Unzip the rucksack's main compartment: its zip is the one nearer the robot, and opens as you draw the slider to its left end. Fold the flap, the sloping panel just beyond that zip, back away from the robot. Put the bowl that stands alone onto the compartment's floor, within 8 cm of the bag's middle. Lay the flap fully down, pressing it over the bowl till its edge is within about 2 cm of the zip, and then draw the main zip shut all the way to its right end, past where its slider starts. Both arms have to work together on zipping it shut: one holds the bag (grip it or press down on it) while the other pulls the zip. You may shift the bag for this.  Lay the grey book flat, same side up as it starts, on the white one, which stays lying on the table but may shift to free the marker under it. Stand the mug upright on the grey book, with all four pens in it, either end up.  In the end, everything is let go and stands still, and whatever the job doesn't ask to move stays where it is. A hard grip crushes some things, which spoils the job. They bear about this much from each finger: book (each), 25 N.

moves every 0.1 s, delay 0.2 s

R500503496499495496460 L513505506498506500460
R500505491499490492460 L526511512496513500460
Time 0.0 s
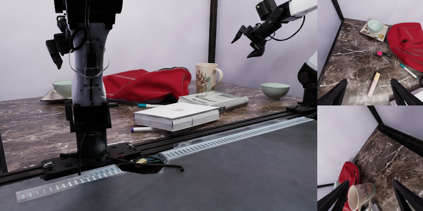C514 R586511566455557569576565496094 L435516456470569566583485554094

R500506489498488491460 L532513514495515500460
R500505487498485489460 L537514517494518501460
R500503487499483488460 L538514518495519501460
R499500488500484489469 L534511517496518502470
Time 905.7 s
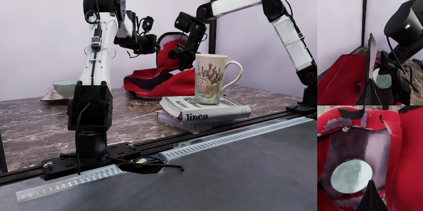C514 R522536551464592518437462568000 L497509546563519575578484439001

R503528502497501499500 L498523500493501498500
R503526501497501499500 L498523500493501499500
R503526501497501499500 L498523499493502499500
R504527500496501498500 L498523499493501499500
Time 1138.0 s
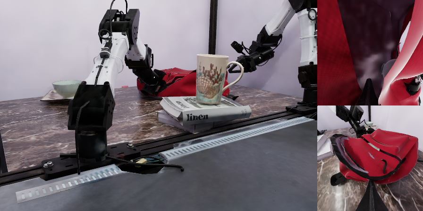C514 R575535560409540488489503599000 L505556545553560560551421534000

R494483503504499500500 L492514496495497502500
R494485503504499500500 L492514496495497502500
R494486503504499500500 L492514496495497502500
R495486503504499500500 L492514496495497502500
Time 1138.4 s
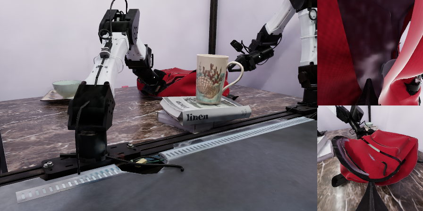C514 R574534560409540489489503599000 L505556545553560560551421534000

R495486503504499500500 L492514496495497502500
R496487503504500500500 L492514496495497502500
R497491502 L492514496495497502500
R499496500 L492514496495497502500
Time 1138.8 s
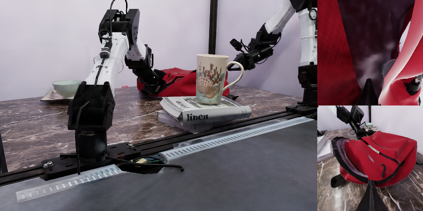C514 R573532560409540489488500599000 L505556545553560560551421534000

L492514496495497502500
R501504501 L492514496495497502500
R501504501 L492514496495497502500
R501504501 L492514496495497502500
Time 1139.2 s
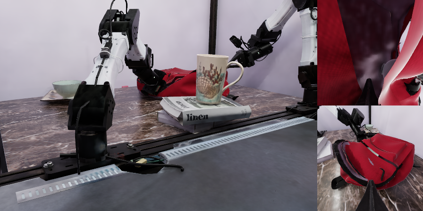C514 R573530560409540489488500599000 L505556545553560560551421534000

R501504501 L492514496495497502500
R501504501 L492514496495497502500
R501503501 L492514496495497502500
R501503500 L492514496495497502500
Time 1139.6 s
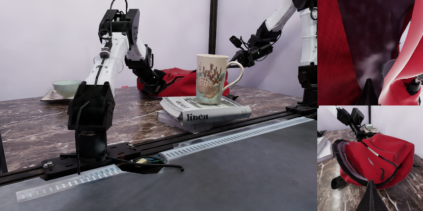C514 R573530560409540490488499599000 L505556545553560560551421534000

R501503500 L492514496495497502500
R500502499 L492514496495497502500
R500500503500498497518 L492514496495497502500
R500499507500497495518 L492514496495497502500
R500496511500495493514 L492514496495497502500
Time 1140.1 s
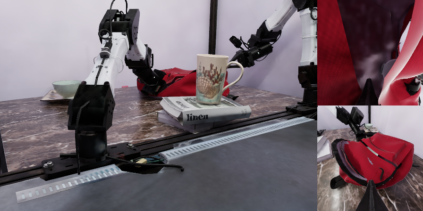C514 R573530561409541490489498599003 L505556545553560560551421534000

R500496512500494492500 L492514496495497502500
R499499507499493491500 L492514496495497502500
R497502502499493490500 L492514496495497502500
R494506498498493489500 L492514496495497502500
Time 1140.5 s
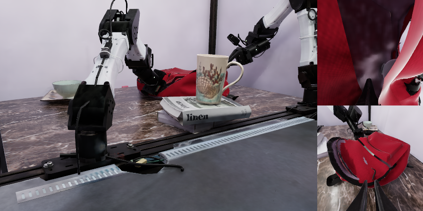C514 R573528567413547489485495599017 L505556545553560560551421534000

R492507497498494490500 L492514496495497502500
R493509496498495491500 L492514496495497502500
R495510497498497493500 L492514496495497502500
R498510497499498495500 L492514496495497502500
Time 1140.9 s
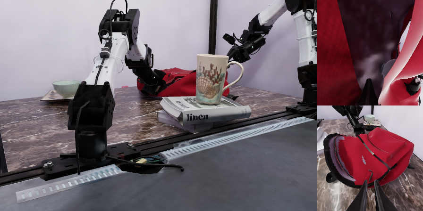C514 R570528567417554485480496598017 L505556545553560560551421534000

R499509499499498497500 L492514496495497502500
R499509499 L492514496495497502500
R499510498 L492514496495497502500
R499510498 L492514496495497502500
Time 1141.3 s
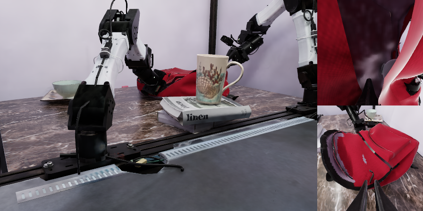C514 R570530567419557484479497598017 L505556545553560560551421534000

R499510498 L492514496495497502500
R499512498 L492514496495497502500
R499513498 L492514496495497502500
R499514497 L492514496495497502500
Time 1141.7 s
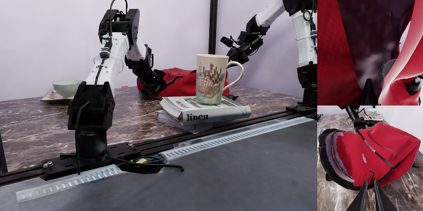C514 R570531567419557484479498598017 L505556545553560560551421534000

R499515496 L492514496495497502500
R499513496 L492514496495497502500
R499511496 L492514496495497502500
R499509497 L492514496495497502500
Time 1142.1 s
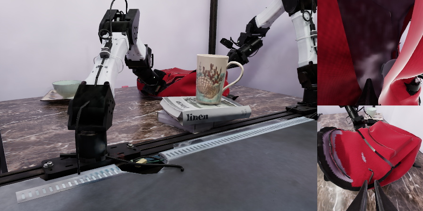C514 R570533567419557484479498598017 L505556545553560560551421534000

R499508496 L492514496495497502500
R499508496 L492514496495497502500
R499508496 L492514496495497502500
R500508496 L492514496495497502500
R500507496 L492514496495497502500
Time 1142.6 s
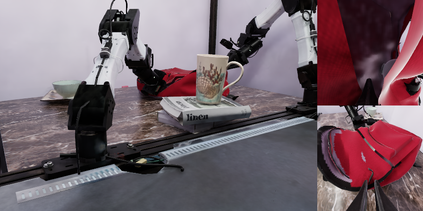C514 R570534568419557484479497598017 L505556545553560560551421534000

R500506496 L492514496495497502500
R500506496 L492514496495497502500
R500506496497500499500 L492514496495497502500
R500505496497500499500 L492514496495497502500
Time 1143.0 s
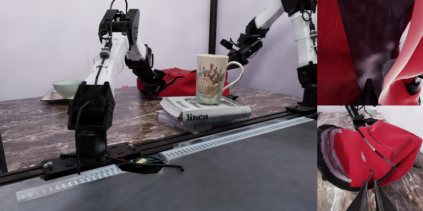C514 R570534568419557484478496597017 L505556545553560560551421534000

R500505496497500499500 L492514496495497502500
R500505496497500499500 L492514496495497502500
R500505496497500499500 L492514496495497502500
R500505496497500499500 L492514496495497502500
R500505496497500499500 L492514496495497502500
R500505496497500499500 L492514496495497502500
R501500496498500497505 L492514496495497502500
R501496496498500495505 L492514496495497502500
R502491496499500493500 L492514496495497502500
R503486496499500491500 L492514496495497502500
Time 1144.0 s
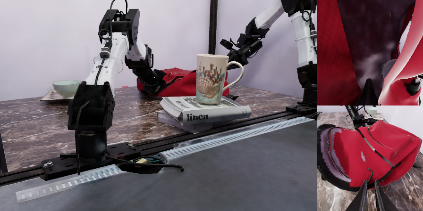C514 R570534568420557484478495597021 L505556545553560560551421534000

R501483496500501485500 L492514496495497502500
R500480495501501481500 L492514496495497502500
R497478495504502477500 L492514496495497502500
R496476495505503474500 L492514496495497502500
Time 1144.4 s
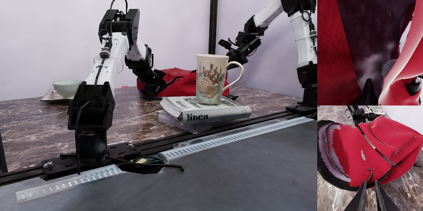C514 R570534568427566484476496597021 L505556545553560560551421534000

R496476495506504472500 L492514496495497502500
R500474500508506471500 L492514496495497502500
R504478504509507470500 L492514496495497502500
R507483505508508470500 L492514496495497502500
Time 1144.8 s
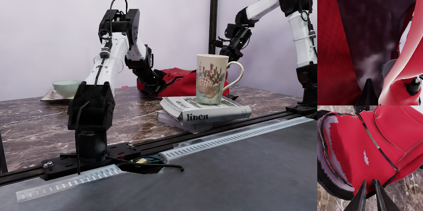C514 R565531565446583486471498596022 L505556545553560560551421534000

R508491504507508469500 L492514496495497502500
R510496504507508468500 L492514496495497502500
R511496504507508472500 L492514496495497502500
R511494504508508476500 L492514496495497502500
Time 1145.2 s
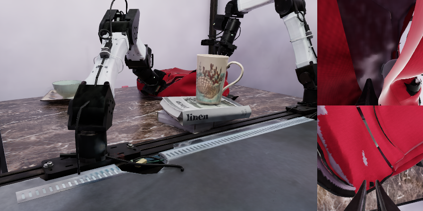C514 R562530565474596493471499596022 L505556545553560560551421534000

R513493505506508485500 L492514496495497502500
R512492506506507491500 L492514496495497502500
R510492507505507496500 L492514496495497502500
R507494507504506498500 L492514496495497502500
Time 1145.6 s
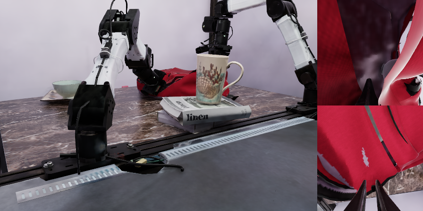C514 R563532564489599496472501596022 L505556545553560560551421534000

R505493506503505499500 L492514496495497502500
R505493505503505500500 L492514496495497502500
R504492505503505500500 L492514496495497502500
R504492505503505500500 L492514496495497502500
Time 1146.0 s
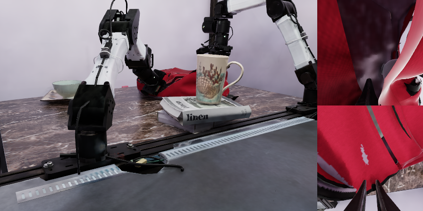C514 R564532564491600497473501596022 L505556545553560560551421534000

R504490506503504501500 L492514496495497502500
R503490506503504501500 L492514496495497502500
R503490505503504501500 L492514496495497502500
R503491505503503501500 L492514496495497502500
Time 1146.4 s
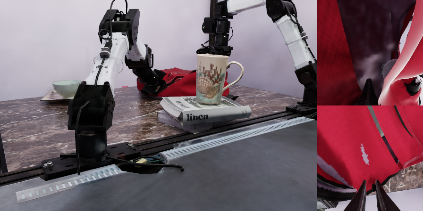C514 R564533564492600497474501597022 L505556545553560560551421534000

R502491505503502501500 L492514496495497502500
R501491504503501502500 L492514496495497502500
R500491503502501502500 L492514496495497502500
R500491502 L492514496495497502500
